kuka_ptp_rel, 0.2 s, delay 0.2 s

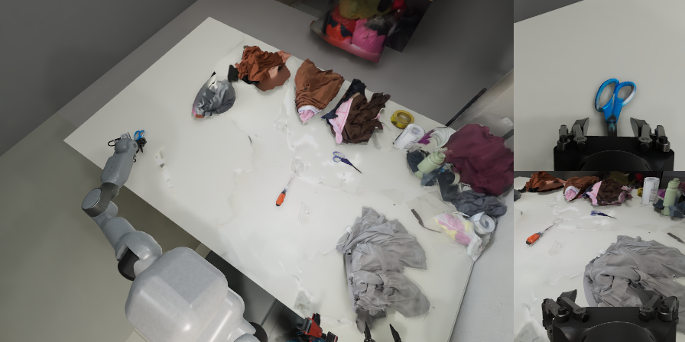R joints 55 -42 -67 94 37 -27 -79, 296 -572 267, 70 41 -59, 48 -88 -3, 89. L joints 46 -21 -14 -45 -89 31 -21, 411 895 29, 37 56 -74, 83 -55 0, 64. Camera 120 -162 1367, 36 25 -90, 57 -82 0

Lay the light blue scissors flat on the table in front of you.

L: PTP_REL {A1 -1.08, A2 -0.43, A3 0.91, A4 1.02, A5 0.47, A6 -0.15, A7 0.45}
L: GRIP(64.4)
